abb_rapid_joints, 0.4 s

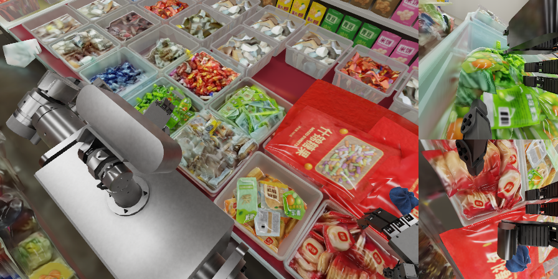R joints -88 34 -83 91 130 -72 89, 400 -477 250, -2 0 -100, -80 -60 2, 103, tips -59 -38 150, -92 -154 147, -69 -176 144, -6 -90 65. L joints -114 -58 10 105 66 -108 111, 340 442 99, 3 44 -90, 76 57 30, 97, tips -59 62 142, -82 172 130, -60 197 128, -11 105 32. Camera -22 -199 1009, 40 37 -84, 67 -74 0
T_ROB_R: MoveAbsJ [-88.5,34.1,-83.0,90.6,129.9,-72.5,89.5], vmax, fine, tool0;
T_ROB_R: g_MoveTo 102.9;
T_ROB_R: Set_thumb [-59.2,-38.1,149.7];
T_ROB_R: Set_index [-92.3,-154.4,147.3];
T_ROB_R: Set_middle [-69.1,-175.9,144.3];
T_ROB_R: Set_ring [-5.6,-90.3,64.6];
T_ROB_L: MoveAbsJ [-114.2,-58.4,10.2,105.5,66.4,-108.5,110.6], vmax, fine, tool0;
T_ROB_L: g_MoveTo 97.4;
T_ROB_L: Set_thumb [-58.8,61.6,141.7];
T_ROB_L: Set_index [-82.5,171.5,130.1];
T_ROB_L: Set_middle [-60.5,197.3,127.6];
T_ROB_L: Set_ring [-11.0,104.6,32.4];

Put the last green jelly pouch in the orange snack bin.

T_ROB_R: MoveAbsJ [-88.9,34.3,-82.7,91.3,129.8,-72.5,89.2], vmax, fine, tool0;
T_ROB_R: g_MoveTo 104.7;
T_ROB_R: Set_thumb [-59.1,-38.9,149.5];
T_ROB_R: Set_index [-91.8,-153.7,147.3];
T_ROB_R: Set_middle [-68.8,-175.4,144.3];
T_ROB_R: Set_ring [-5.6,-90.4,64.7];
T_ROB_L: MoveAbsJ [-114.5,-57.1,10.8,106.9,66.2,-108.1,109.9], vmax, fine, tool0;
T_ROB_L: g_MoveTo 92.0;
T_ROB_L: Set_thumb [-58.5,65.1,140.1];
T_ROB_L: Set_index [-77.9,163.2,130.3];
T_ROB_L: Set_middle [-55.9,188.9,129.2];
T_ROB_L: Set_ring [-11.0,104.6,32.3];
